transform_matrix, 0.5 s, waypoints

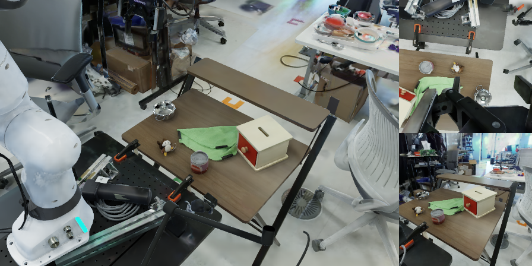R 416 138 474, -24 3 -97, -18 98 7, 81. Camera -147 -630 939, 54 50 -67, 68 -73 0
matrix: -0.953 -0.181 -0.242 0.416 -0.193 0.981 0.028 0.138 0.233 0.073 -0.970 0.474; gripper: 0.081

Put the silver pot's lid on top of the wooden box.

matrix: -0.984 -0.062 -0.167 0.464 -0.068 0.997 0.027 0.175 0.165 0.038 -0.986 0.372; gripper: 0.070
